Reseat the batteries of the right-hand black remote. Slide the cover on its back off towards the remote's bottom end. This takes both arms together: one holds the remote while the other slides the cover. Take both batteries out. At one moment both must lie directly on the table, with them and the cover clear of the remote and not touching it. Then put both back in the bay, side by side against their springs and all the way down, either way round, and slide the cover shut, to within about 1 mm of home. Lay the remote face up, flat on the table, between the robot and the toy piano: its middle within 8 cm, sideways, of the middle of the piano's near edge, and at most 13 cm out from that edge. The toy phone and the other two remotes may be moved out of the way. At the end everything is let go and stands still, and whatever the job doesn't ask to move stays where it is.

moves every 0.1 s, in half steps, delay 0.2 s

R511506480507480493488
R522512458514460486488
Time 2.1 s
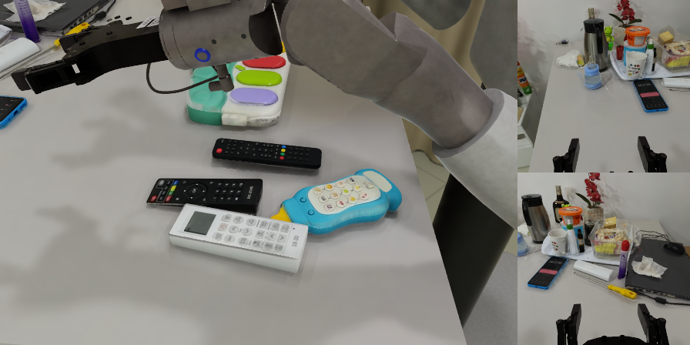C540 R456550468404528494493500600070e587573472 L447551355407529523524501597071e576574328

R530512447524444482492
R536516434527434478500
R537520438529432475500
R537518436531430475500
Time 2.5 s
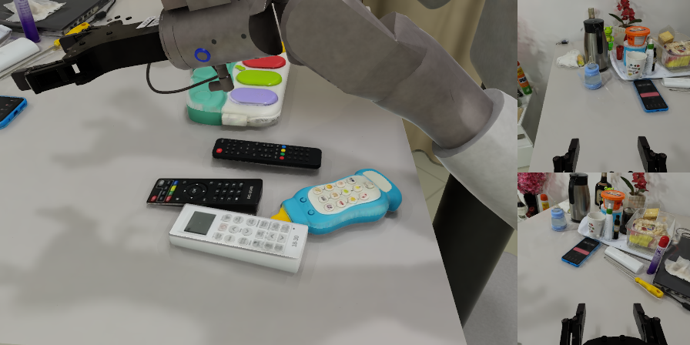C540 R462554455418543462455492589059e584565488 L447551355407529523524501597071e576574328

R537516438531428477500
R535514438529428477500
R533514438529430477500
R532512434529430479500
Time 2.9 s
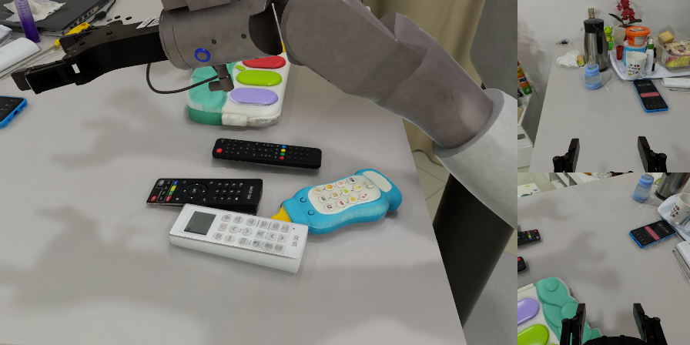C540 R472559440457565438414491550059e570547504 L447551355407529523524501597071e576574328

R531514428530430487500e401390485
R532518422532428495500e406364484
R535530428536428509500
R537534427538430520500
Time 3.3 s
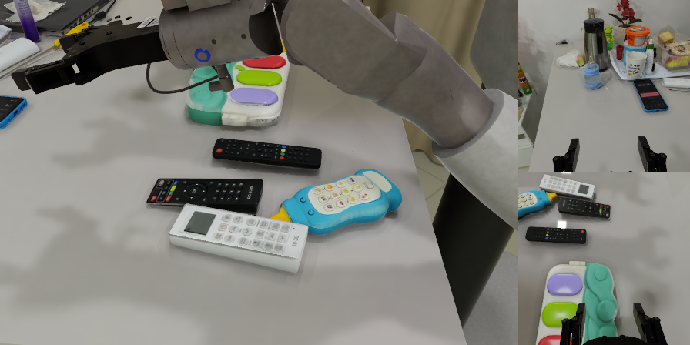C540 R481564424499580441400496498059e552529502 L447551355407529523524501597071e576574328

R544538418534428523500
R545538414534426523500
R545540414534426523500e445438407
R544538416534426523500
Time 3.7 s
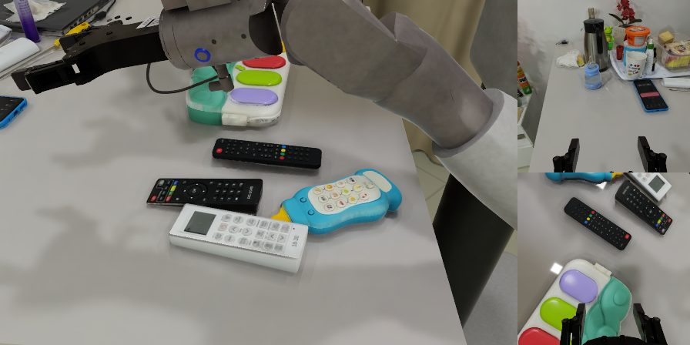C540 R490572408510593465416489446059e539513490 L447551355407529523524501597071e576574328

R542538417532428523500
R544540416530430522500
R541544425525440516500e481466392
R536544434518448513500e491470402
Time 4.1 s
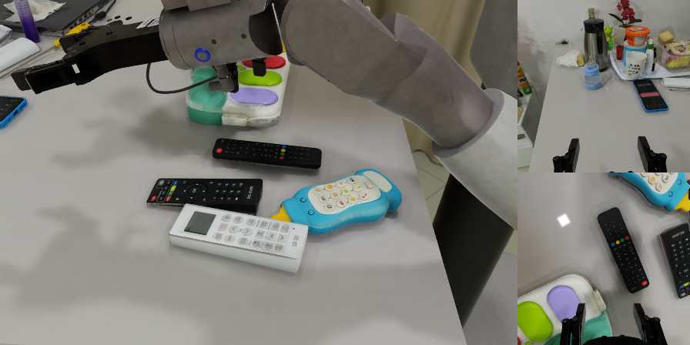C540 R498580391505599491457494410059e531504470 L447551355407529523524501597071e576574328

R521538454509464509500
R517534467505478503500
R508520485502492500500
R505508495e500488488
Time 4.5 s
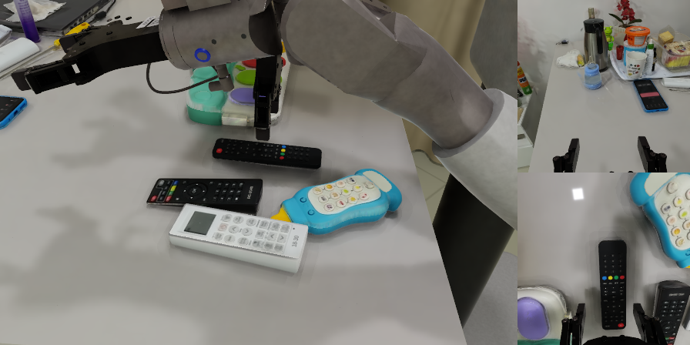C540 R503587381500600499482499402059e529501456 L447551355407529523524501597071e576574328

Re501484496
R496498503
hold
hold
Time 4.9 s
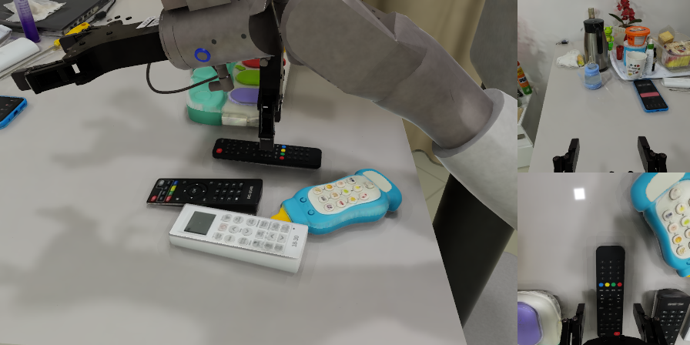C540 R504589380500600500484500401059e529501453 L447551355407529523524501597071e576574328

hold
R506512497500498502500
R511524494500496502500
R517536495
R517542495500496500500e500502486
R512538498e500498486
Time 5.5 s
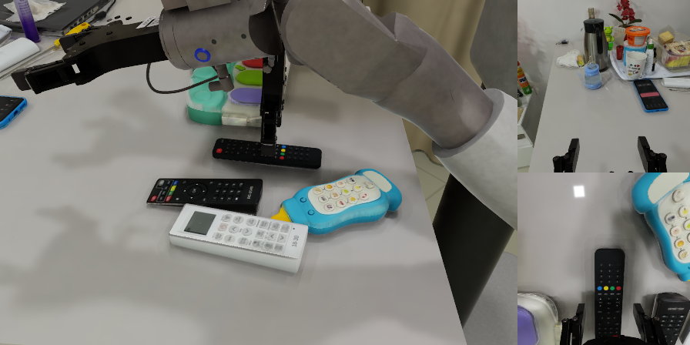C540 R505593379499600500486500401059e529501452 L447551355407529523524501597071e576574328

R503530504
R498516502
R502508502
R502502500500500500460
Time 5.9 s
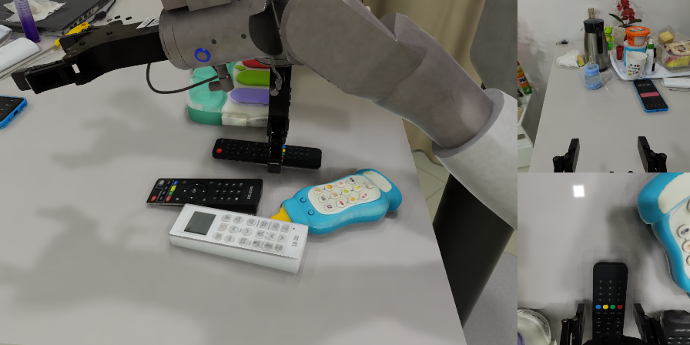C540 R507599379499600500487500401059e529502451 L447551355407529523524501597071e576574328

R502502500500500500460
R502502500500500500460
R502502500500500500462
R502502500500500498462
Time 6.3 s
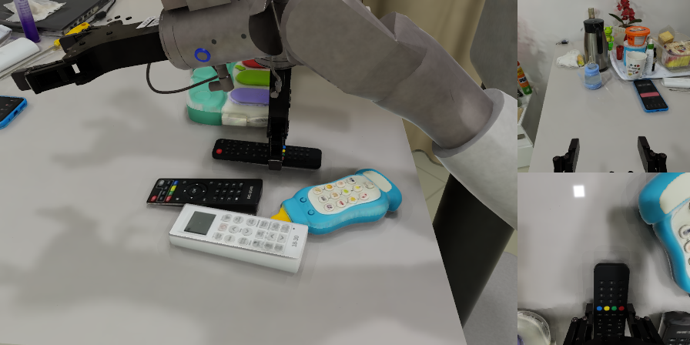C540 R507599379499600500487500401039e529502450 L447551355407529523524501597071e576574328

R502502500500500498462
hold
hold
hold
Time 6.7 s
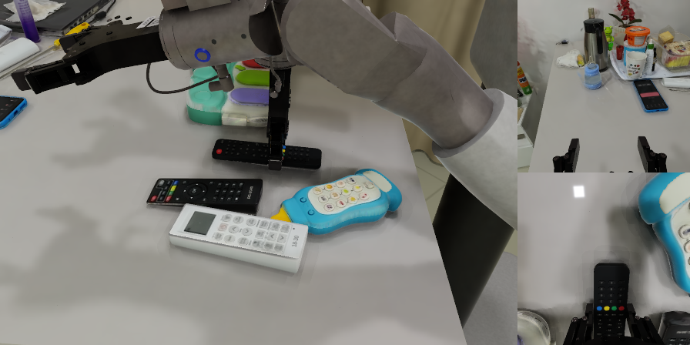C540 R507599379499600500487500401039e529501451 L447551355407529523524501597071e579574325

hold
R503484504 L518500509493512517490
R505466507498498500490 L536500521483524535490
R504442510494496501490 L557516528475534548493
R502428512494496501490 L568520536470540557500
R502430516488492504490 L574528535469542559500
R505434517481488505490e510446567 L575528537469542559500
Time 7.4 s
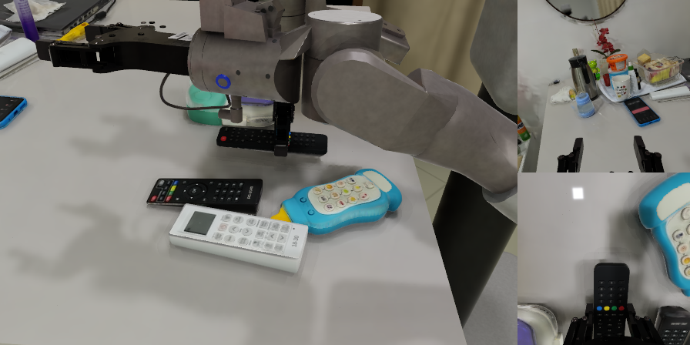C540 R509590380500600497489498401039e530497457 L456547360409498542540527588061e590572315

R510446527468480505490e519458598 L572526533467542560500
R511454533460474506490 L568524534469542559500
R514464540457470507490 L563518531471542559500
R518464536453468507490 L562512533471542561500
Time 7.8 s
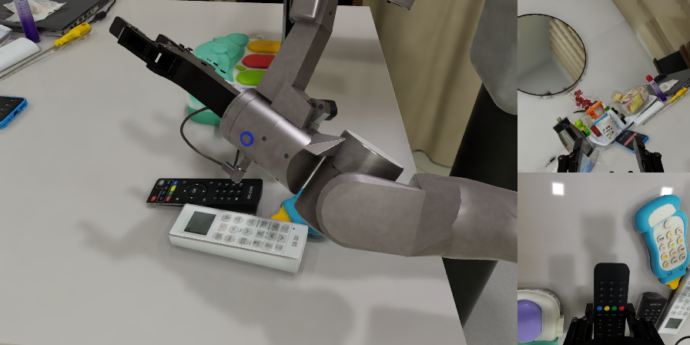C540 R511579384499597476505476403039e533491474 L472549369435473571542565563061e593568306

R520466537452470503490 L559508531471540563500
R522466535452470503490 L559504531472540565500
R518468538452470505490 L557498530474540565500
R520468537452470503490e565574577 L583508538465552574500e378386406
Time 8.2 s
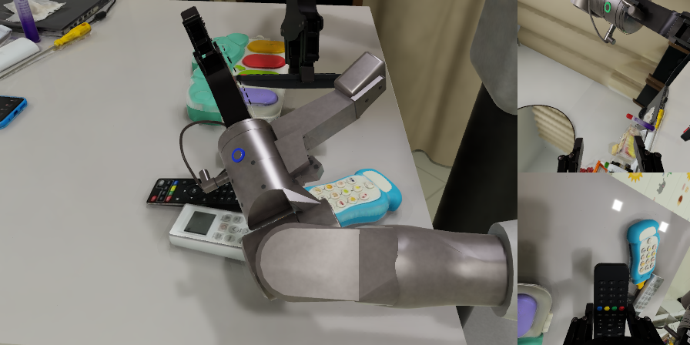C540 R515572390504583444530445422039e543498497 L485551376470468590521590539061e582565303

R518470538452472503490e560576560 L603514541459562585500e380394434
R516470536450472502490 L617516539454572594500e381392450
R516472536452470501490 L625516537451576599500e385388461
R516472536452470503490 L627516533449578601500e394386468
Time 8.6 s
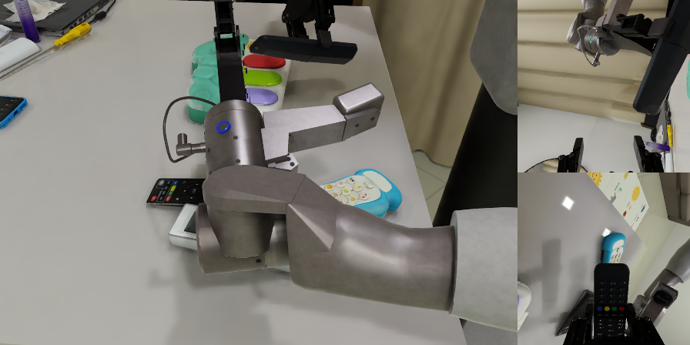C540 R520565397518559421548425455039e553510510 L494552383498478598494597522061e567553294

R513476534458474504490 L611512525455570590500e415396477
R509480531464478504490 L584504519464554570500e439416485
R500490516482490501490 L534496511485524533500
R497502505 L509498503497506509500
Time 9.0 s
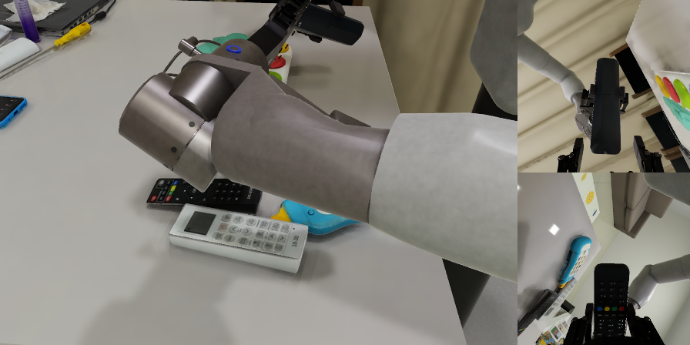C540 R524559403534533412556418491039e557516512 L513554389541518590447584508061e553539290

hold
hold
hold
hold
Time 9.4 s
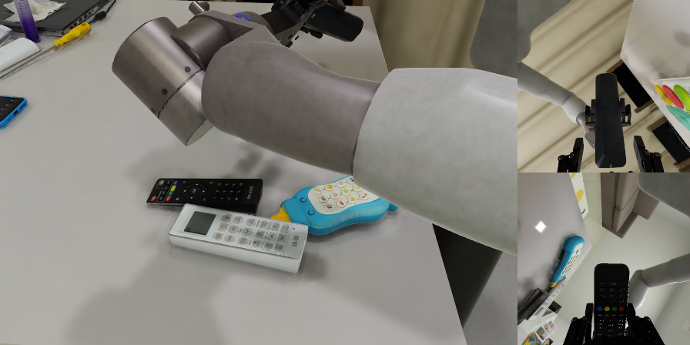C540 R524560403535532412556418493039e557517512 L514554390542520588444582508061e550536290

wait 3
L504500512500500500495
L506502525500498500495
L510500537
L510498541e485490506
L506496536e481482505
L504500524
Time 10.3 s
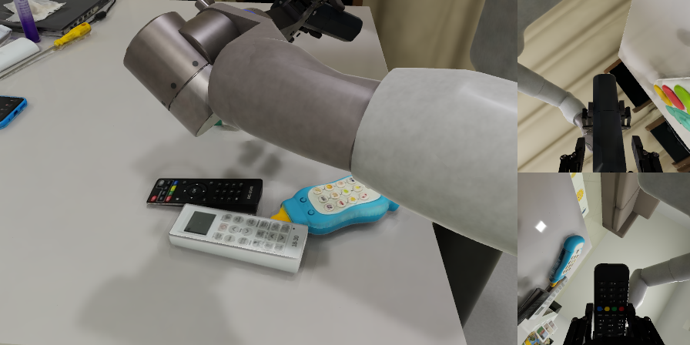C540 R524560403535532412556418493039e557517512 L515554396541519589444582508057e550536291

L500498514
L501498506
L502500502500500498460
L502500502500500498460
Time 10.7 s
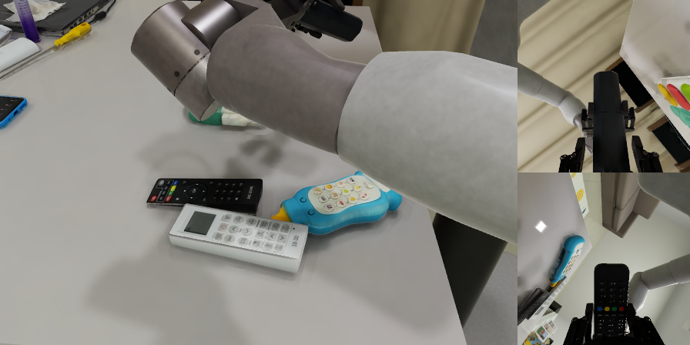C540 R524560403535532412556418493039e557517512 L515554399541520589443582508057e548535292

L502500502500500500460
L502498502500502500461
L502500502500502498461
L502500502500500498461
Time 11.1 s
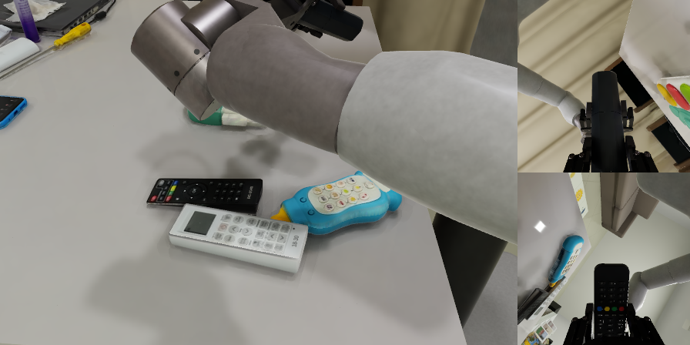C540 R524559403535531412556418493039e557517512 L515554399541521589443582507041e548535292

hold
hold
hold
hold
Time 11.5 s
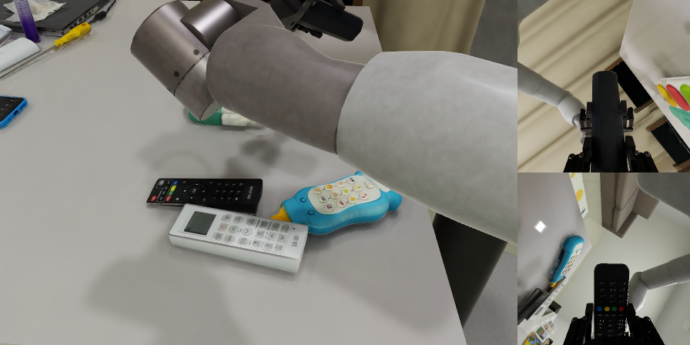C540 R524559403535532412556418493039e557517512 L515554399541521589444583507040e548535292

R498500500500500500514
R498500500500500500514
R495496509500500500512
R494492515 Le493482495
R490492528504500501500 L498506500495496493490e496480490
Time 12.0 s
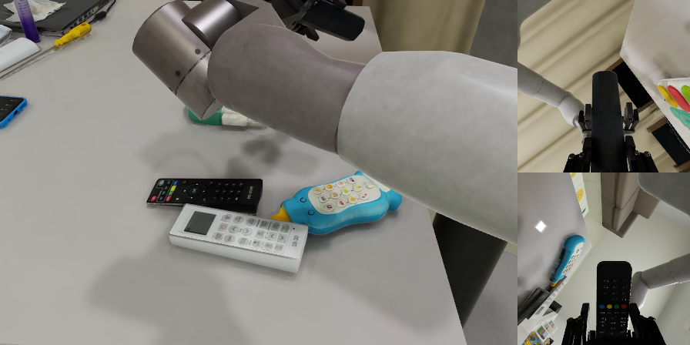C540 R524559404535531412556418493051e557516512 L516554399542520589444583507040e548534292

R490494538507500503500 L497514496488492486490
R492498540513498506500 L504522497479484467490
R498506537520496511500 L506532497471476454490
R508514527529494516500 L507536495468474448490e518480475
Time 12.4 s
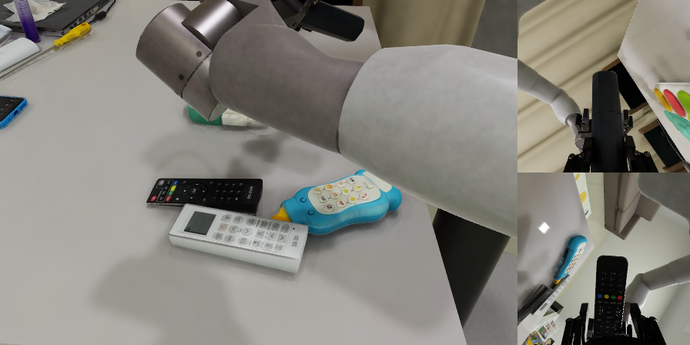C540 R522559410535537414558420489052e558514514 L516557400538523589456590496040e548532290

R516522522535494519500 L507538495467472446490e506450471
R521524517538492520500 L507546493461470441490
R523526517540490522500 L507550493458468438490
R524528514540490522500e491456495 L509554491455468432490e491436483
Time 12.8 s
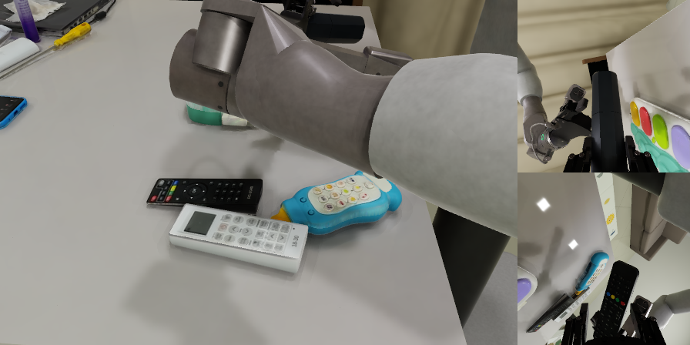C540 R524564415531561427569433473052e559508515 L516562400531529591492596472040e550528286

R524528512540490522500e487452492 L510556488453468430490e490444489
R525528516540488522500 L510556488453468432490
R524528514540488520500 L511548490456468436490
R521532503540490520500 L509542493461472443490
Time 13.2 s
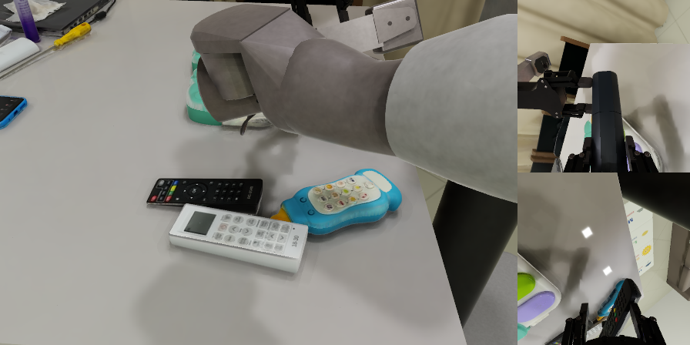C540 R527570419522584451580456460052e556500513 L517572399527541587542576451040e549520284

R514536496540490522500 L507540493463472445490
R504544487542488520500e435428417 L508540497465472443490
R496548476542488520500e428422386 L509540495465472443490
R488550476535490519500 L505542495468476452490
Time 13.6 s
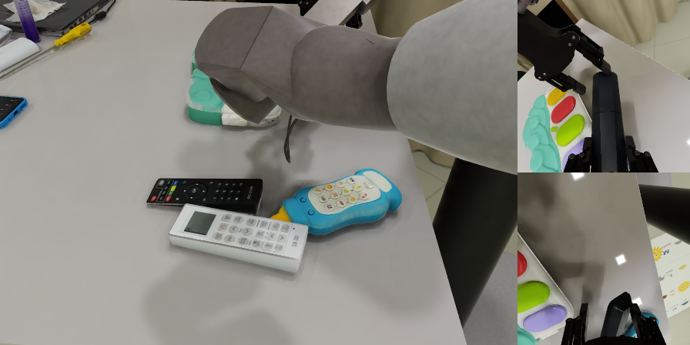C540 R529578418511597478587480455052e548492502 L519580398529552580578536448040e547516285

R488552478528492514500 L503546495472480460490
R492548485517496507485e470466410 L503552495482488472490e488524516
R496544490511496504485e481472430 L503558495490494485490e494530515
R494532503509498505490 L502554498496496490490
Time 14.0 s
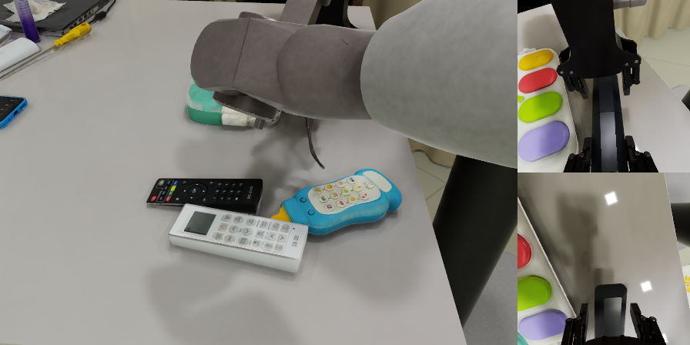C540 R527589413502600496590497457047e538483484 L520589398534558574590503456040e543518288

R500526502 L500544498
R503516504 L501534496
R503508504e502484488 L503526495
Re504478485 L501518496498498498514
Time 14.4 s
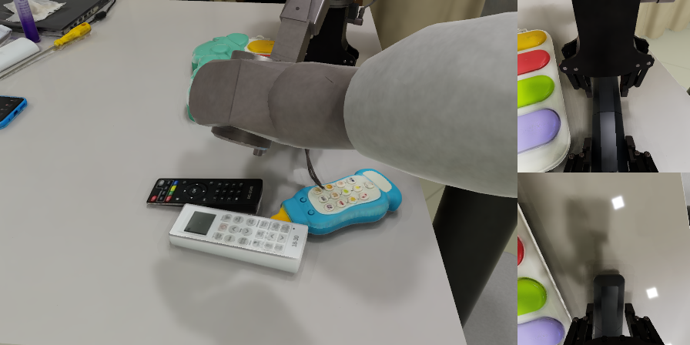C540 R526594413499600500591501458038e536481476 L520597398535557574590500457040e542522291

R499498504 L501514496
L501510496
L501510496498500498493
L501510496498498498491
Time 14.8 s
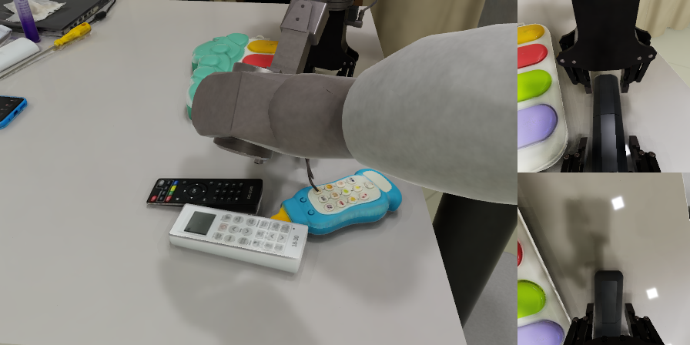C540 R526594413499600500591501458038e536479475 L520599398534557574591500458052e542523291

L503510495498498498494
Re503488491 L503508495497500496460
Re503488491 L503506495497500496460
L501506496498500498461
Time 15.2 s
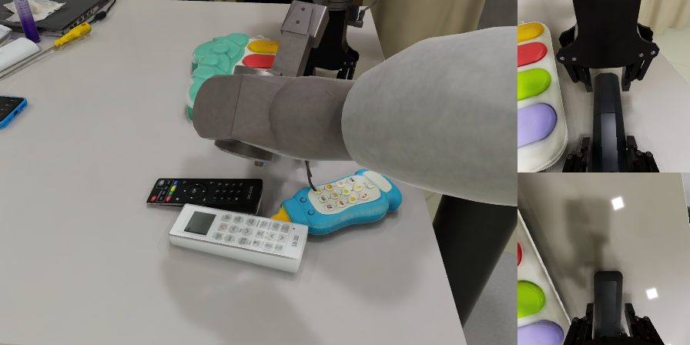C540 R527594413500600500591500458038e536479474 L520600398534557574591500458040e542523291

L501506494498498498461
L501506494498498498461
L501506494
L501506494
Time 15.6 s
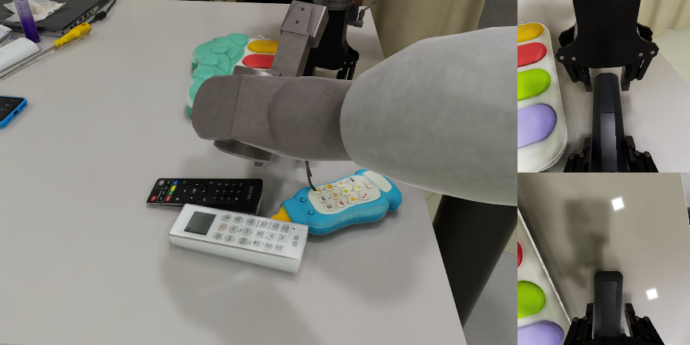C540 R527594413500600500591501458038e536478474 L520600398534557575591500458040e542523292

L501506496
L501506496
L501506496
L501506496
L501506496
L501506496
R500514500500498498500 L501506496
R500528500 L501506496
R500530502 L501506496
R500524502 L501506496
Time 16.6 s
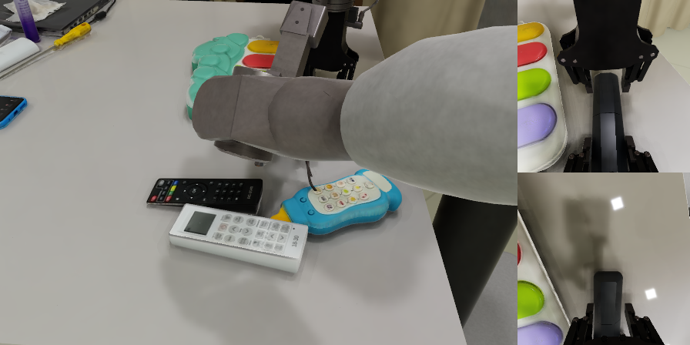C540 R526596413500600500591500459038e535479473 L520600398534557574591500458040e542523291

R498516500 L501506496
R498512500 L501506496
R500512500 L501506496
R502512500 L501504496
